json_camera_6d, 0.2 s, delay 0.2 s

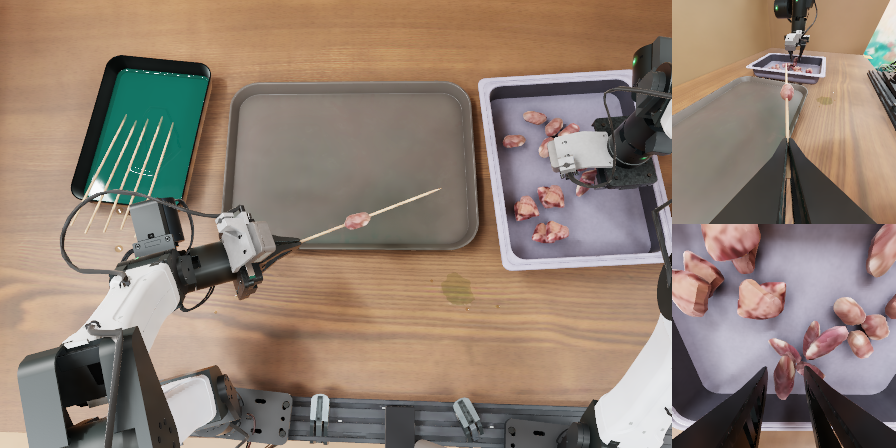R 402 -77 871, 2 29 96, -8 -95 30, 38. L -63 30 808, 90 -22 37, 35 89 -30, 3. Camera 880, -4 -30 -95
{"right": {"position": [0.402, -0.077, 0.871], "rotation": [-0.996, 0.083, -0.006, -0.081, -0.952, 0.295], "gripper": 0.038}, "left": {"position": [-0.063, 0.030, 0.808], "rotation": [0.264, -0.403, -0.876, 0.347, 0.887, -0.304], "gripper": 0.003}}

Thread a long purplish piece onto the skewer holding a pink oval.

{"right": {"position": [0.402, -0.078, 0.871], "rotation": [-0.996, 0.084, -0.006, -0.082, -0.952, 0.294], "gripper": 0.010}, "left": {"position": [-0.063, 0.030, 0.808], "rotation": [0.264, -0.404, -0.876, 0.346, 0.887, -0.305], "gripper": 0.000}}
